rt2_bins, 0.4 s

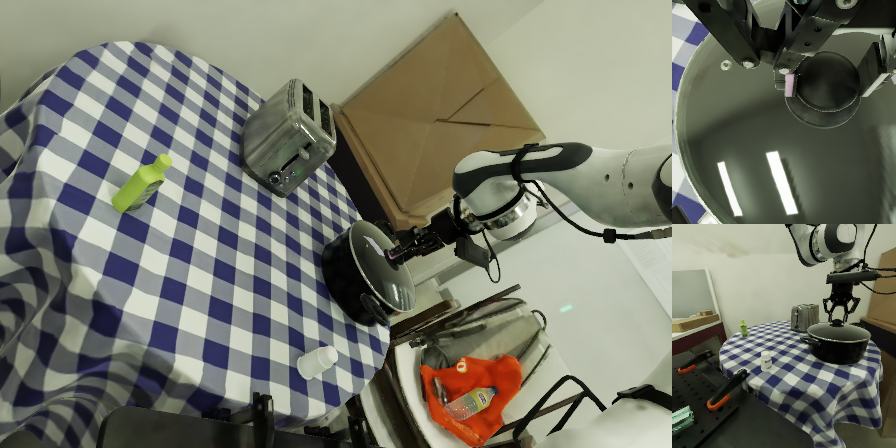R 577 -274 151, 0 0 -100, 23 -97 0, 48. Camera -6 493 533, 65 -62 -44, -14 -66 73

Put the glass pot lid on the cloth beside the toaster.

0 128 128 164 128 128 128 233
